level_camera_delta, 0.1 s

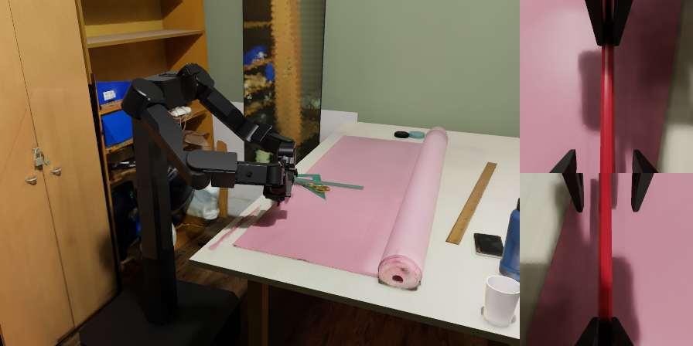R 74 722 1684, 11 79 61, 98 0 -17, 7. L 92 725 1772, -11 75 -65, -99 0 17, 33. Camera 796, 0 34 94, 100 0 0

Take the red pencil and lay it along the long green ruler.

R500500499500500500494 L500500500500499499467
